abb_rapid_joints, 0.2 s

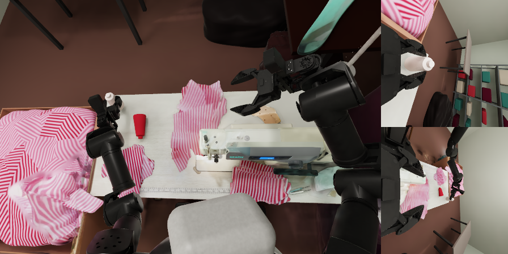R joints -55 -33 28 -105 -15 57 80, 499 -43 396, 4 82 -57, 100 -5 0, 92. L joints -27 14 23 -75 1 39 -6, 649 531 125, 83 29 -48, 33 -94 -1, 50. Camera 150 -9 1072, 34 13 -93, 3 -99 -13
T_ROB_R: MoveAbsJ [-55.4,-32.9,28.2,-105.2,-14.6,56.9,80.2], vmax, fine, tool0;
T_ROB_R: g_MoveTo 91.8;
T_ROB_L: MoveAbsJ [-26.5,13.9,23.0,-74.5,0.6,38.5,-6.4], vmax, fine, tool0;
T_ROB_L: g_MoveTo 49.7;

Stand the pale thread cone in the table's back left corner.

T_ROB_R: g_MoveTo 91.9;
T_ROB_L: MoveAbsJ [-27.4,14.3,22.7,-67.6,2.5,33.0,-3.8], vmax, fine, tool0;
T_ROB_L: g_MoveTo 6.7;
